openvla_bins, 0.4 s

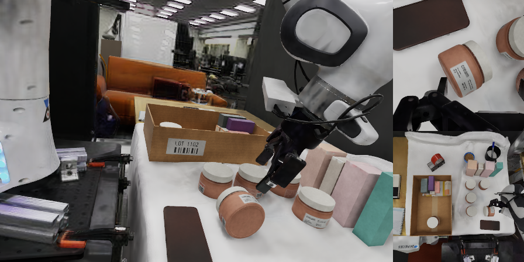R 129 93 470, -47 73 49, 22 -44 87, 89. Camera 347, 19 -93 -31

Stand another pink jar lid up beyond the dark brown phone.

131 130 127 112 91 68 255
